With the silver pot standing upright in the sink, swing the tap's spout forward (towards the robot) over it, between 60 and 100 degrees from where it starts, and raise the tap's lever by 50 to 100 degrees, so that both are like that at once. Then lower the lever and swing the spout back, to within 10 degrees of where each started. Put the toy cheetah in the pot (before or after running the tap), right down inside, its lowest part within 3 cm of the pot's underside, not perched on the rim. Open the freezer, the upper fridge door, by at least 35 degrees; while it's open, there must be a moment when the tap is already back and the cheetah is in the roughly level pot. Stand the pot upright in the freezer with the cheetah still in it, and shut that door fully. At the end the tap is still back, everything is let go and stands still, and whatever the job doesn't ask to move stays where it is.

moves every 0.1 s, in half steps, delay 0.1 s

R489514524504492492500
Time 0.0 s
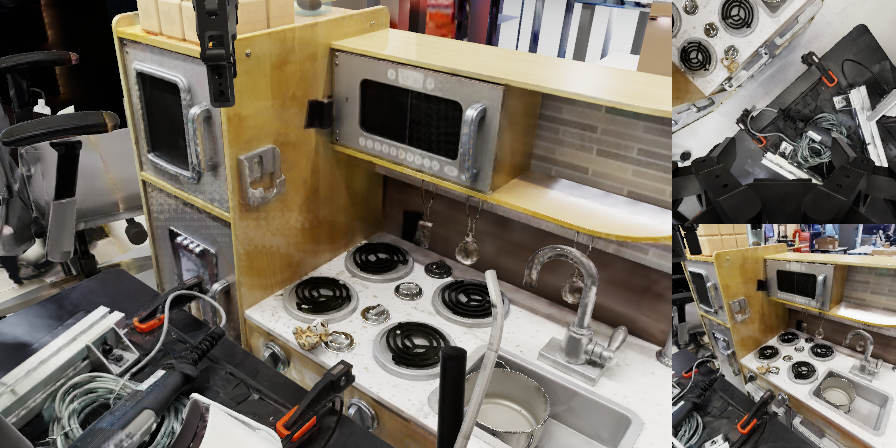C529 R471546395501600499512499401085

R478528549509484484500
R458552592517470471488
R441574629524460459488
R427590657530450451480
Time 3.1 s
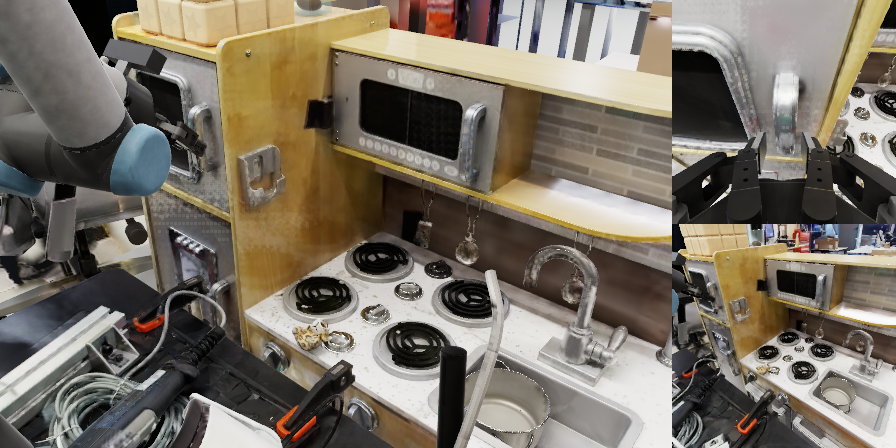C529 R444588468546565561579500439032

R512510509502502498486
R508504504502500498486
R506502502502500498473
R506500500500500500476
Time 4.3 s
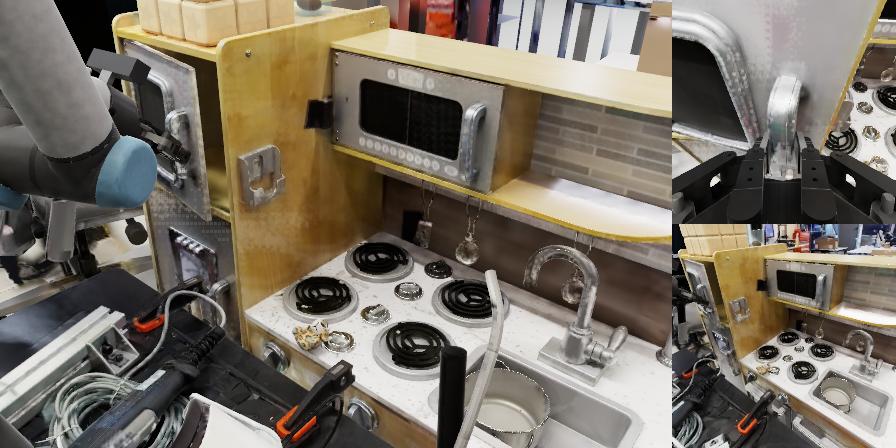C529 R439590465546564561580500440021

R442496458
R442496460
R500500500500500500490
R500500500
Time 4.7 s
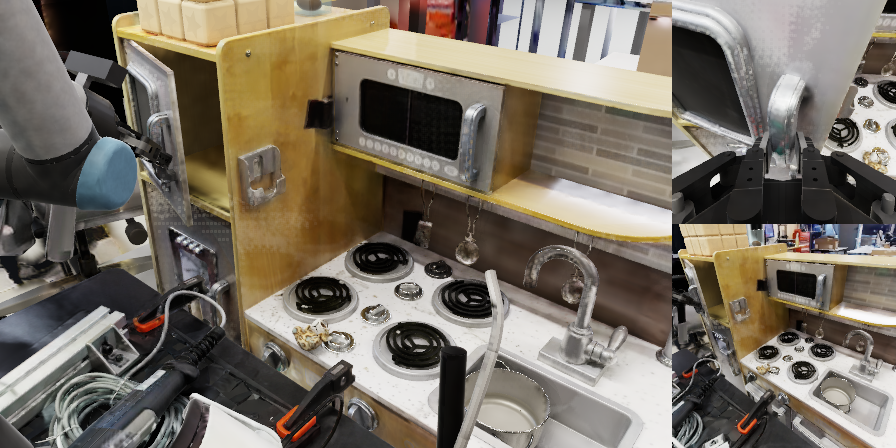C529 R432590461546564561580500440021

R510500504
R508500504
R504500502
hold
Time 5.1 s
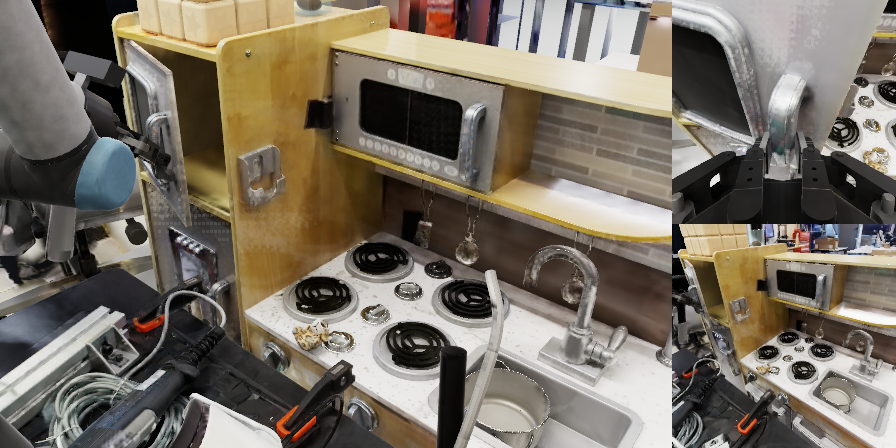C529 R432590461546564561580500440021

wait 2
R486500495500502500490
R467500487500504500490
R470500489
R472500491
R480500493
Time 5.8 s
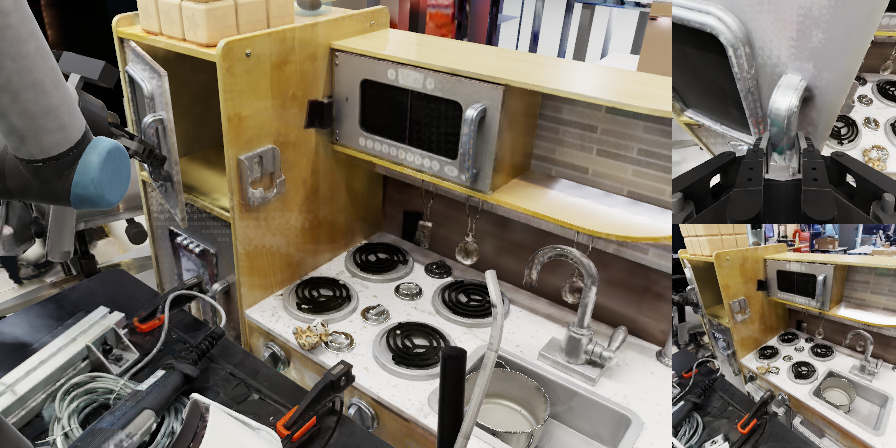C529 R431590461547564561579500439021

R486500497
R490500498
R492500498
R494500498
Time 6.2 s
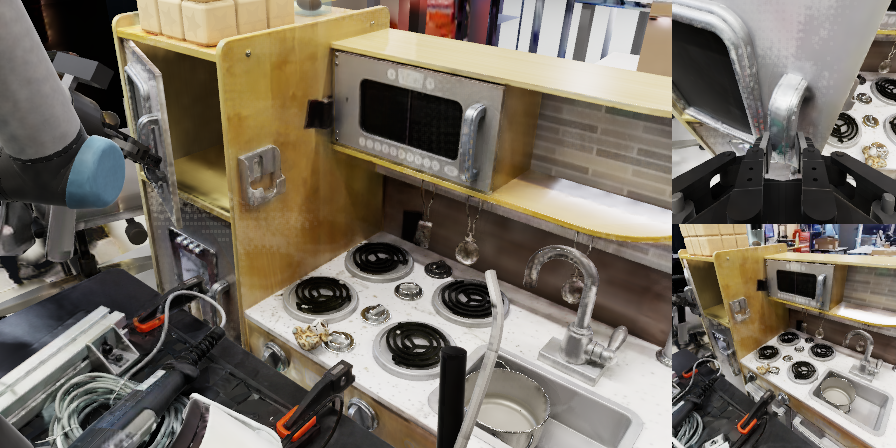C529 R429590460548564560579499438021

R494500498
R494500498
R494500498
R494500498
R494500498
R494500498
R494500498
R494500498
R494500498500500502514
R494500498500500502509
R492500494500500502515
R490500490500500500515
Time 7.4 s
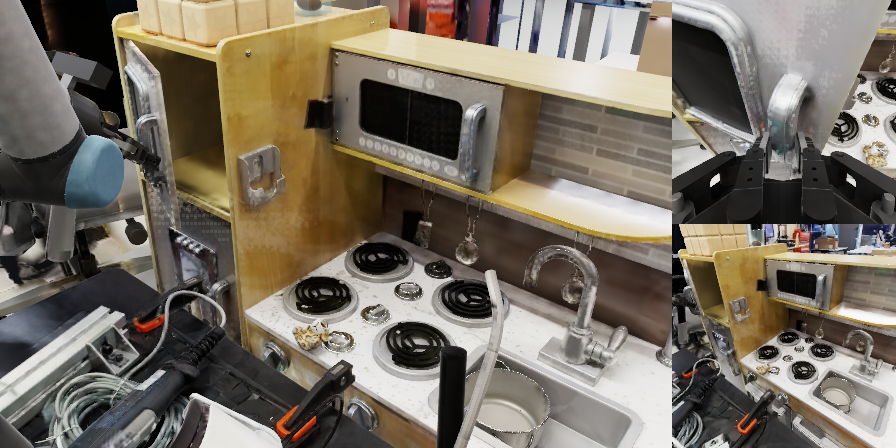C529 R429590460547564560579500439022

R483506477500484500540
R479512465500468500540
R492518462502462500540
R509520466502460498540
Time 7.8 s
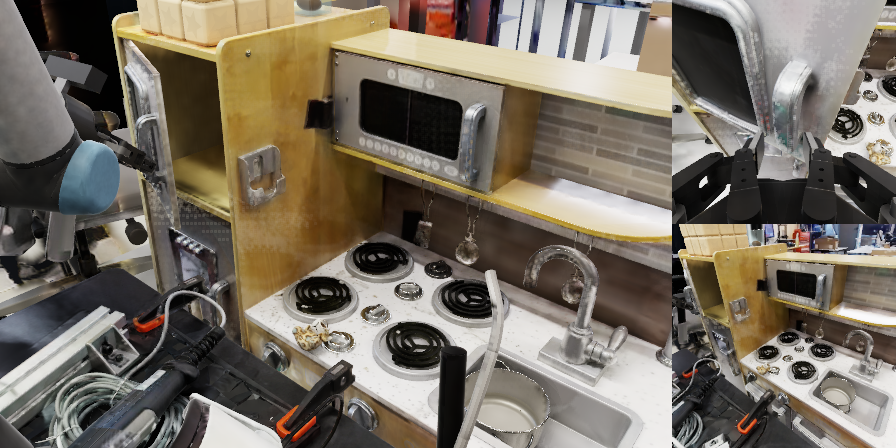C529 R426591458543565563582500443041

R525522471502462498537
R537524476502464498522
R543524482500468498512
R547524486500468498510
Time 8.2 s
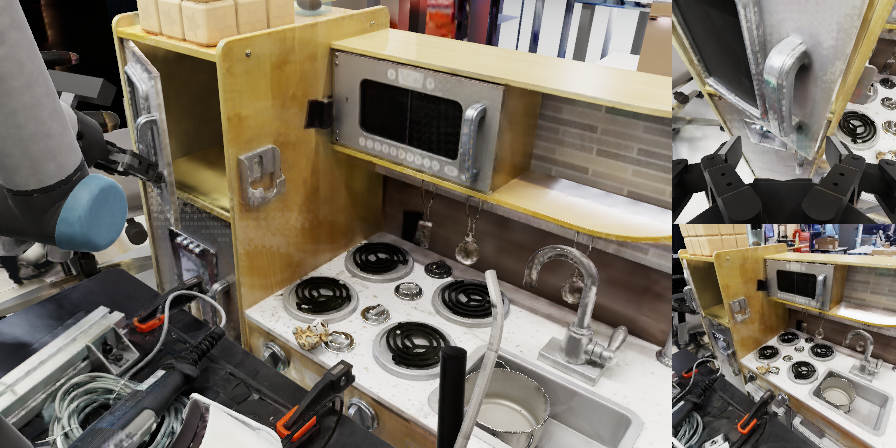C529 R427594454531565570591501458078

R542518510500478498505
R539512532500484498500
R534508553500492498500
R531504565
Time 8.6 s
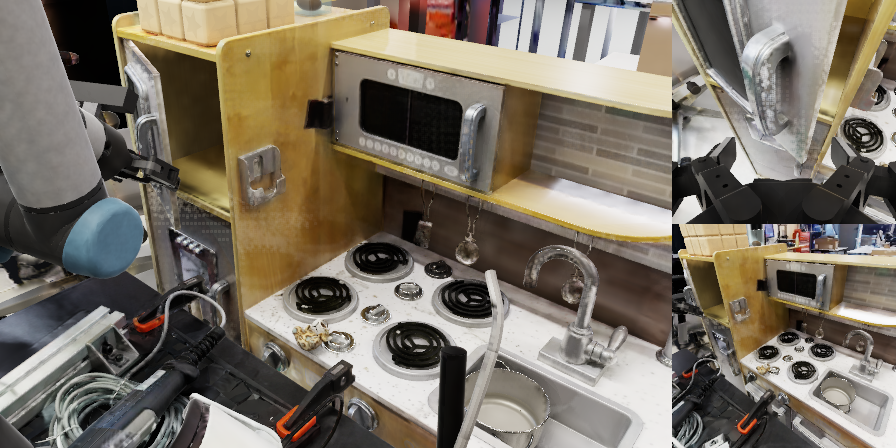C529 R431596454523565573595501469085

R526504553
R520502539
R495506518500498498500
R474508505500496498500
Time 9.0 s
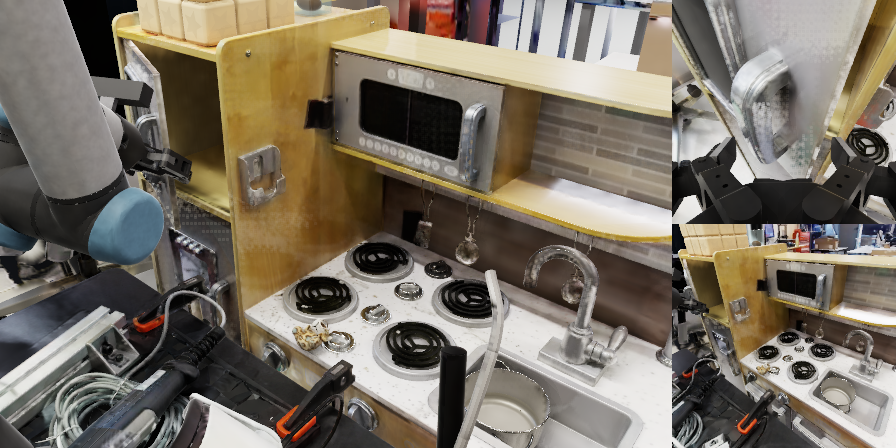C529 R433596461522564573595501470085

R452514492500490498500
R435518483500486498500
R413526470500478498500
R392532460500472498500
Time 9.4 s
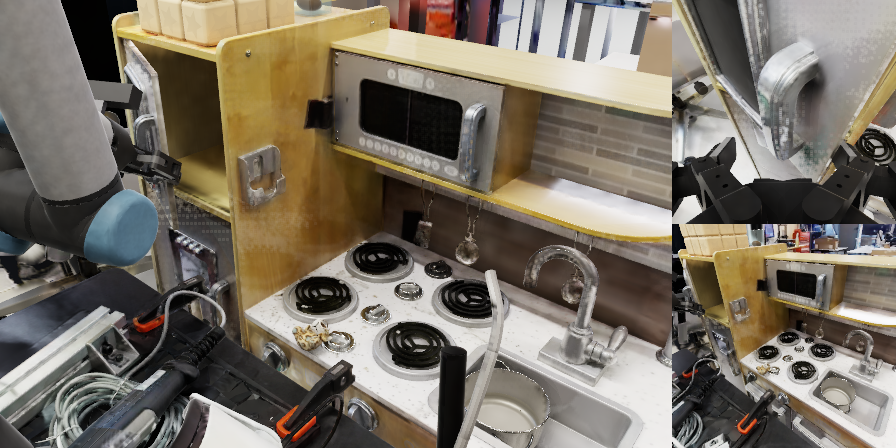C529 R428597460520564574597501474085

R376536457500466498500
R366540458500462500500
R372538463500464500500
R381536471500466500500
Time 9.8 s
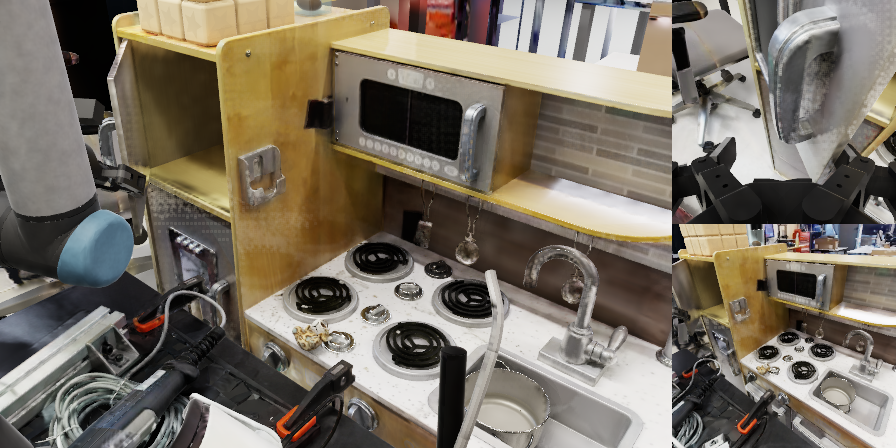C529 R413601456509564576599501487085

R395532480500470498500
R405530486500472498500
R422524491500478498500
R436522495500480498500
